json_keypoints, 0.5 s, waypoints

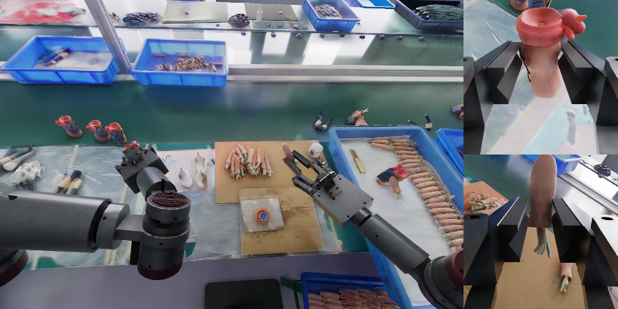R 465 -89 117, 86 40 -31, 49 -79 36, 19. L 510 370 77, 63 51 -59, 64 -77 1, 31. Camera 205 115 563, 53 -6 -85, -5 -100 4
{"right": {"points": [361.2, -136.9, 154.2, 455.1, -73.9, 109.6, 474.4, -104.9, 123.7]}, "left": {"points": [435.4, 308.4, 148.3, 526.7, 350.0, 77.7, 494.1, 389.5, 77.3]}}

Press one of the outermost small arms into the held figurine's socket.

{"right": {"points": [370.9, -170.3, 156.2, 447.9, -79.0, 140.9, 459.5, -88.8, 153.8]}, "left": {"points": [435.4, 308.7, 148.5, 516.8, 362.3, 77.7, 504.0, 377.7, 77.5]}}
